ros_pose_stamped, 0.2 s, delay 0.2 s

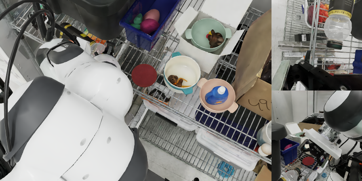R 539 135 107, 37 37 -85, 87 19 46, 88. Camera 183 -235 1110, 31 21 -93, 56 -83 0
pose: {position: {x: 0.5386, y: 0.1351, z: 0.1072}, orientation: {x: 0.578, y: 0.769, z: 0.269, w: 0.041}}
gripper: {position: 0.0878}

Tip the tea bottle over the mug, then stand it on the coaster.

pose: {position: {x: 0.5407, y: 0.1866, z: 0.1118}, orientation: {x: 0.618, y: 0.723, z: 0.307, w: 0.025}}
